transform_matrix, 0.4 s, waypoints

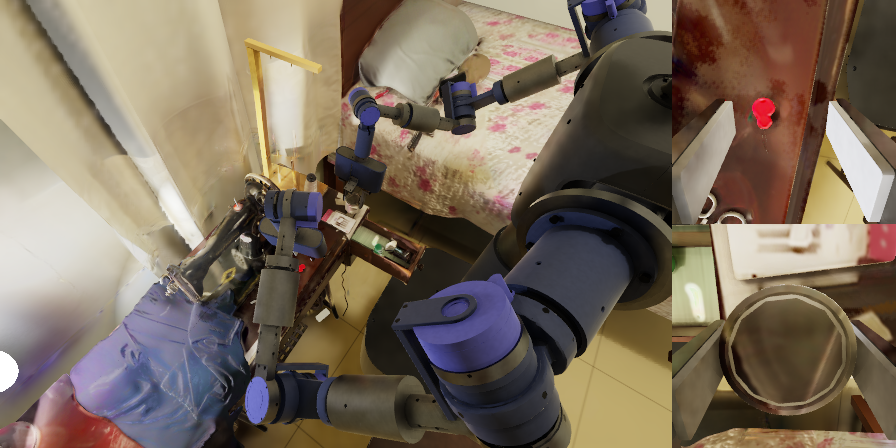R 434 -38 196, 0 17 -99, 100 -2 -1, 54. L 439 228 237, 0 -21 -98, -98 -21 5, 46. Camera 124 574 1071, 29 -48 -83, -85 -53 1
right matrix: 0.020 1.000 -0.004 0.434 0.985 -0.020 0.171 -0.038 0.171 -0.007 -0.985 0.196; gripper: 0.054
left matrix: 0.212 -0.977 -0.005 0.439 -0.955 -0.206 -0.215 0.228 0.209 0.050 -0.977 0.237; gripper: 0.046

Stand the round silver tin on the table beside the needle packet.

right matrix: 0.016 1.000 -0.006 0.434 0.986 -0.014 0.169 -0.038 0.169 -0.009 -0.986 0.184; gripper: 0.043
left matrix: 0.214 -0.977 -0.006 0.439 -0.954 -0.208 -0.215 0.228 0.209 0.051 -0.977 0.237; gripper: 0.047
